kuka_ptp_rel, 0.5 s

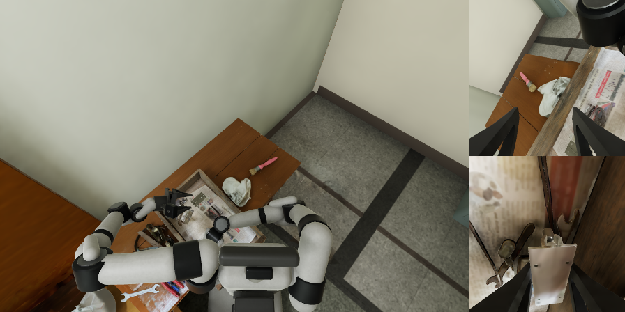R joints -37 -1 -95 -98 -71 -41 -65, 103 194 48, -9 19 -98, -81 56 18, 32. L joints -79 94 -103 -98 11 -68 -21, 253 244 312, 25 -87 -42, -78 8 -61, 48. Camera -95 44 1244, 51 2 -86, 2 -100 -1

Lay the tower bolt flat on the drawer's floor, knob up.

R: PTP_REL {A1 -2.50, A2 1.65, A3 1.34, A4 -3.88, A5 3.17, A6 0.04, A7 -2.04}
R: GRIP(0.0)
L: GRIP(49.2)
